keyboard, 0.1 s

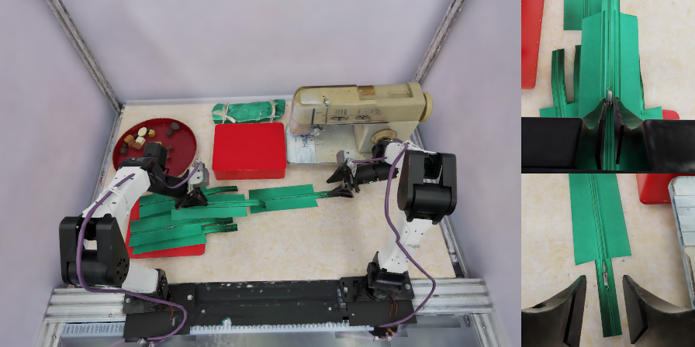R 204 893 483, -92 40 2, 2 0 100, 41. L -184 837 410, 80 60 5, 8 -3 -100, 8. Camera 954, -2 86 51, 100 2 0

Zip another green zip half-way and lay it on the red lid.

R> f2 w1 z2 L> a8 s2 q1 x8
